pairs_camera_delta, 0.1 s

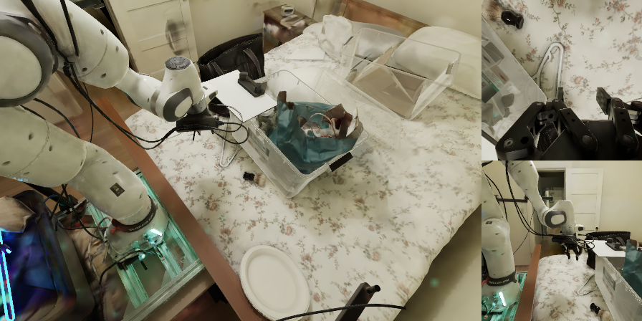R -143 -119 913, 9 43 90, -99 8 6, 52. Camera 901, 0 -56 -83

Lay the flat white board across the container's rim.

position x=+18 y=+39 z=+78 rotation rx=+1.5 ry=+2.2 rz=+5.1 grip=-10
